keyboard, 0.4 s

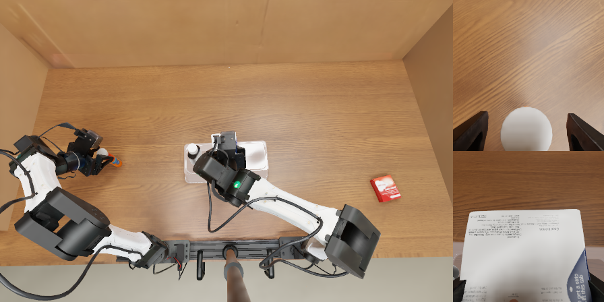R -4 741 254, -6 66 75, 100 -1 8, 71. L -417 783 254, 36 80 48, 82 -2 -57, 61. Camera 912, 0 95 32, 100 0 0

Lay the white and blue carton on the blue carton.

R> f11 s1 x3 L> x1
